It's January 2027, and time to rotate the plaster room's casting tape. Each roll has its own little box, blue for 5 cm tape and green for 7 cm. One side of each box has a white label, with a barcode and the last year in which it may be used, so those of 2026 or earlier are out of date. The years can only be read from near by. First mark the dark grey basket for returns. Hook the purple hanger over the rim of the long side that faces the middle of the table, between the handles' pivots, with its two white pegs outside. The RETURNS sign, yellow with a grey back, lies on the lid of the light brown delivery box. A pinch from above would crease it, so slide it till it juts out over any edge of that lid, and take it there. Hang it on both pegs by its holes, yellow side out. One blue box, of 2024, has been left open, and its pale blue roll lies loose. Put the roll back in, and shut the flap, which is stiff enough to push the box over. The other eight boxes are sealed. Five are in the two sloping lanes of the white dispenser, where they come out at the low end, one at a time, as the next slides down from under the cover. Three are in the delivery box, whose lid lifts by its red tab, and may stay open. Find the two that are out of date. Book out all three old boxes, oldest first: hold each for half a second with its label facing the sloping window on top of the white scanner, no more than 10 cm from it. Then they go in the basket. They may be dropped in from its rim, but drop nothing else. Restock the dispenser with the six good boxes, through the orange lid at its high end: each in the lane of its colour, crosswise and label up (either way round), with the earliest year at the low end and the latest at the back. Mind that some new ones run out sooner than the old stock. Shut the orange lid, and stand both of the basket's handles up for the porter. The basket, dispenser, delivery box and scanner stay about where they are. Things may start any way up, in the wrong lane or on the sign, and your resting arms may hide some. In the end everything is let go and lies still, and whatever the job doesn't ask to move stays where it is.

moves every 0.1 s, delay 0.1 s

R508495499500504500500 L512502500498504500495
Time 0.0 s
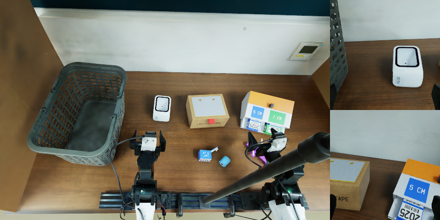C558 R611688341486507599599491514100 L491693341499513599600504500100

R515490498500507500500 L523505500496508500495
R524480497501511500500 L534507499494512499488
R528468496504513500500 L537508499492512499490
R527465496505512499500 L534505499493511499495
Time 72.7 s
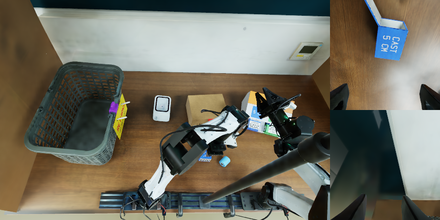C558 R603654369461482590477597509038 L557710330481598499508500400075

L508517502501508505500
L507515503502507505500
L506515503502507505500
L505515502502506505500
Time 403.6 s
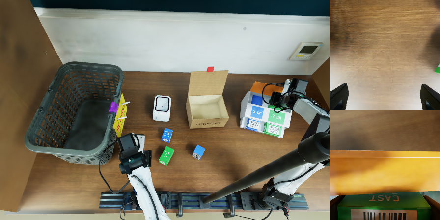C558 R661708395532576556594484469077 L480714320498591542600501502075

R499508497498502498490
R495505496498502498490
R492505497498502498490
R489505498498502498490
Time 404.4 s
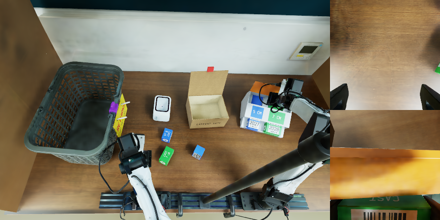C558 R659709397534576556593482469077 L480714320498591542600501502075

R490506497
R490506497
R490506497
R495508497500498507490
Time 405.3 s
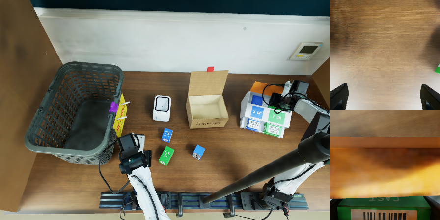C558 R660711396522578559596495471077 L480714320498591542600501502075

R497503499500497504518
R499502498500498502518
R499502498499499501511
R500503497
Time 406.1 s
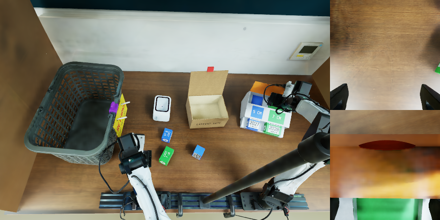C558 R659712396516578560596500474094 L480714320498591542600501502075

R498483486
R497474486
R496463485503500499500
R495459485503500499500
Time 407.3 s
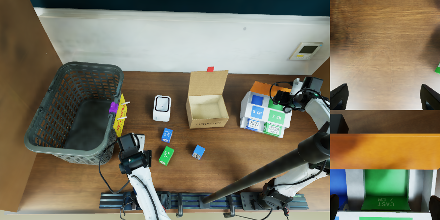C558 R657699389515580558596501474094 L480714320498591542600501502075

R499488499
R500492499
R500497499
hold
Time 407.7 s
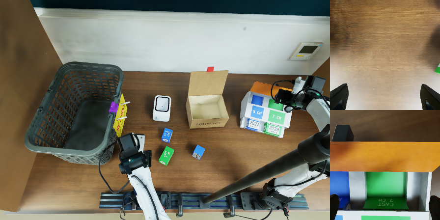C558 R657695389516578560597500474094 L480714320498591542600501502075

R500502499
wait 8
R497492505497499501479
R495482510496498501479
R500468525498498500460
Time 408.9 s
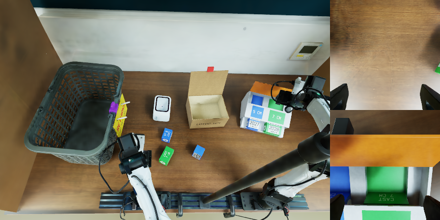C558 R657694387515580558596501474078 L480714320498591542600501502075

R504468535499498499463
R506482541497498499460
R508491544497498499460
R506501533498499499475
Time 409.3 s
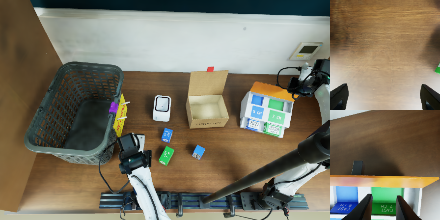C558 R659681396514581558597500475014 L480714320498591542600501502075

R506511534
R507516537
R505518533
R504530530496501501500
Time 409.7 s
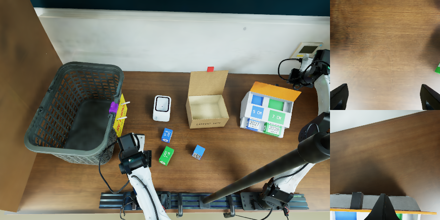C558 R662679406515580559597500476000 L480714320498591542600501502075

R503534529496501501500
R502538527497501501500
R500543519496501502500
R498536509498501502500
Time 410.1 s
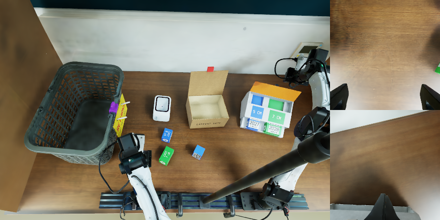C558 R664687414514581557597500476000 L480714320498591542600501502075

R496530499498502501500
R493523482496502502500
R492503471498502501500
R490488463
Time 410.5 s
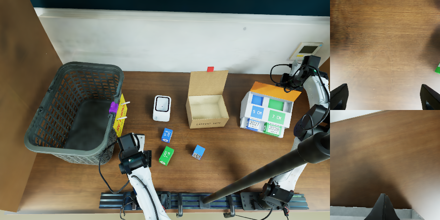C558 R664696412513583554597500476000 L480714320498591542600501502075

R491489461
R490498460
R491507460
R493519462
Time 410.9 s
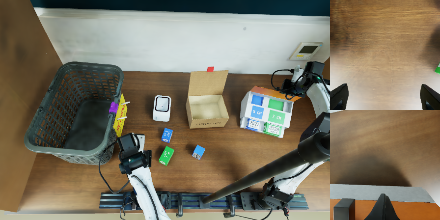C558 R659692399514582556597500476000 L480714320498591542600501502075

R495527465
R496532473
R497534479
R499530488
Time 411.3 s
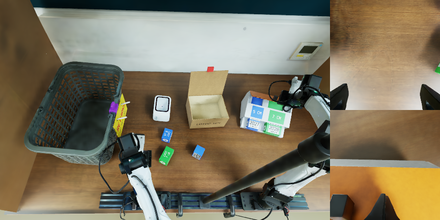C558 R656700389514582556597500475000 L480714320498591542600501502075

R501527492
R502523498
R503524501
R502521500
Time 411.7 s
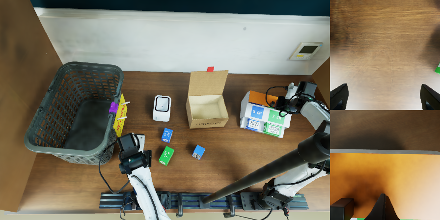C558 R656706387515581557597500475000 L480714320498591542600501502075

R502520499497501502500
R501520497496501502500
R501519498496501502500
R501520498496501502500
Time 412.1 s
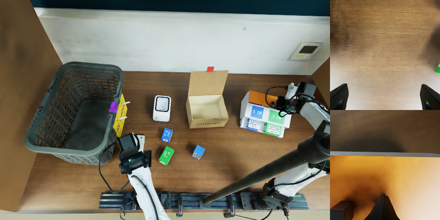C558 R656706388515580558597500475000 L480714320498591542600501502075

R501519498496501502500
R501506495496501502500
R500489494
R499474491499501500514
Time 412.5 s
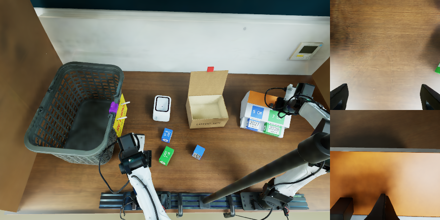C558 R656709387514583555597500475000 L480714320498591542600501502075

R499460493502500499506
R499441491505500498533
R499426491508500497530
R500427491510500497539
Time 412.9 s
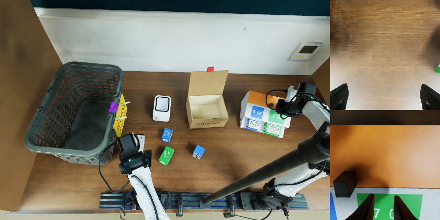C558 R654705380512587548597501474029 L480714320498591542600501502075

R499435491509500497523
R499456495507500498510
R499469501506499498500
R500477503505499498500
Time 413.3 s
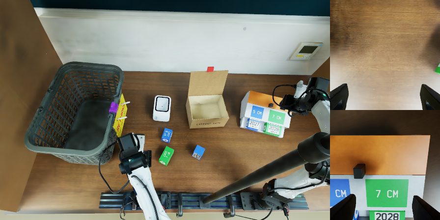C558 R654692377513585551596501473060 L480714320498591542600501502075

R500478503505499498500
R500478503505499498500
R500478503505499498500
R500480503505499498500
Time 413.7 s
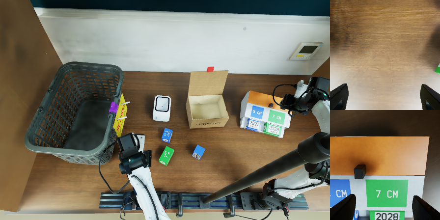C558 R654692377514585551596501473060 L480714320498591542600501502075

R500485502504499499500
R499493501
hold
hold
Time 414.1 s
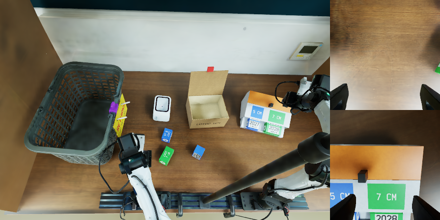C558 R654686378515582555597500474060 L480714320498591542600501502075

hold
hold
L509497505498503499500
L518494510495505498500
L527490516492506498500
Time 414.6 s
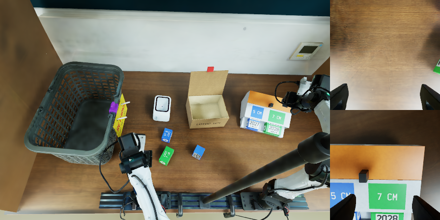C558 R654686378514582555597500474060 L482714321500591541600500499075

L530486519491505498500
L527487518491503499500
L529489517490502500500
L531490517490502501500
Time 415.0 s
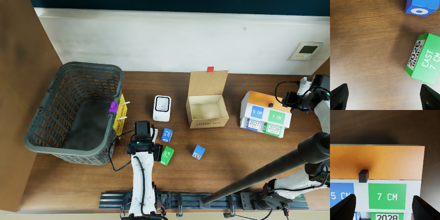C558 R654686378514582555597500474060 L494711325509595529599495486075

L535490517490502501500
L522492513494500501500
L523494512494500502500
L529495511492502503500
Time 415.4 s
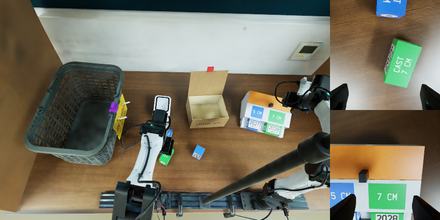C558 R654686378514582555597500474060 L505710329510598516598493480075

L538496513490504503500
L526497511493502502500
L526498510494502503500
L531500508492504504500
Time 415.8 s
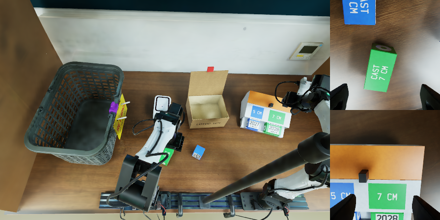C558 R654686378514582555597500474060 L515710332509599506596493474075

L540502510491506504500
L529502508493503503500
L529503506494503504500
L533504505493504505500
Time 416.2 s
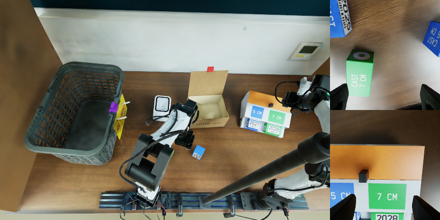C558 R654686378514582555597500474060 L526711334504600494594494468075

L542507506492507505500
L532507505494504504500
L530507504495504504500
L529506502495504504500
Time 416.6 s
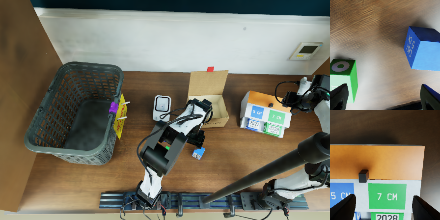C558 R654686378514582555597500474060 L537714335497599486592497461075

L530507502495505504500
L525508501496504504500
L521506501497503503500
L517504501498503502500
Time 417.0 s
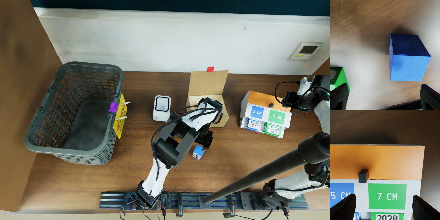C558 R654686378514582555597500474060 L545716335492598481589499455075

L515504500498502502500
L513504500498502502500
L512504499498502502500
L511504499498502502500
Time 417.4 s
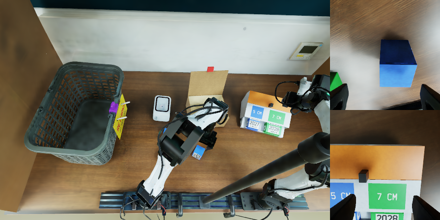C558 R654686378514582555597500474060 L549717335490597480588499452075

L511504499498502502500
L510504499
L508503499
L505502499
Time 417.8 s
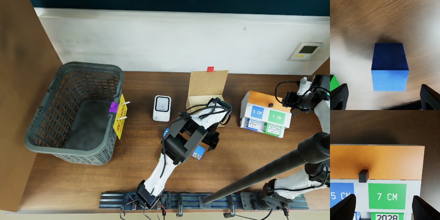C558 R654686378514582555597500474060 L552718335488597479587500451075

L504501499
L504502499
L504502498
L503502498
L502501499
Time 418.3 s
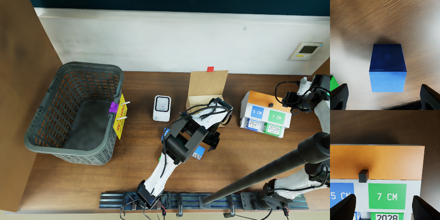C558 R654686378514582555597500474060 L552719335488597478587500450075

hold
hold
hold
hold
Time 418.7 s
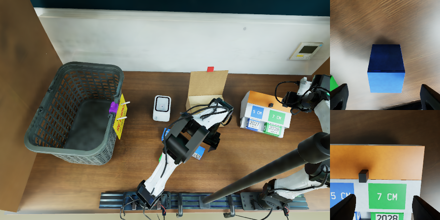C558 R654686378514582555597500474060 L553719335487597478587500451075

L500507497
L499514496
L497520493500501501500
L493524490
L492525489498501502500
L491525490
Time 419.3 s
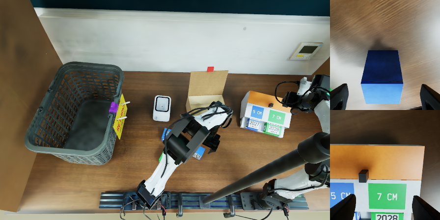C558 R654686378514582555597500474060 L554723335488597479587500450075

L491525490498500502500
L491525490498500502500
L492518491
L493511492498500502500
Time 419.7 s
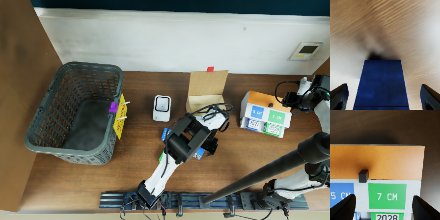C558 R654686378514582555597500474060 L553729333488597479587500450075

L494507494499500502495
L495506495499500502495
L495506495499500501490
L495506496499500501490
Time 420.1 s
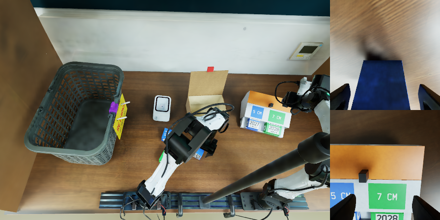C558 R654686378514582555597500474060 L552731332487597479587500450070

L495504496499501501490
L497502498500501501490
L498501500500500500490
L499500501500500500490
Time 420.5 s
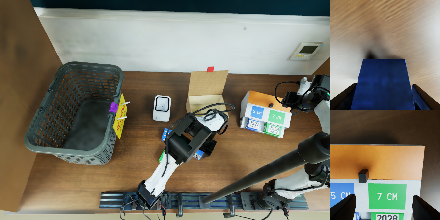C558 R654686378514582555597500474060 L551732331486596478587501450054

L499500501500500500490
L499500501500501500490
L499500501500500500490
L499500501500500500490
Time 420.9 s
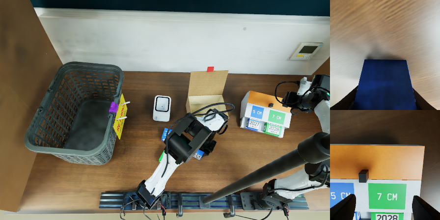C558 R654686378514582555597500474060 L551732331486597478587501450042

L499500501500500500495
L500500500500500500495
L500490500500500500495
L500480500500500500505
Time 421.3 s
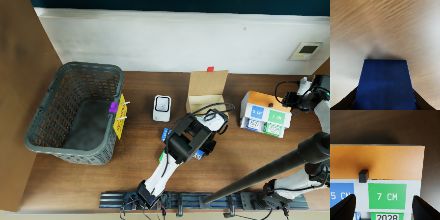C558 R654686378514582555597500474060 L551732331486597478587501450042

L501471502
L506463506503500497500
L509467510505500495500
L509474510506500495500
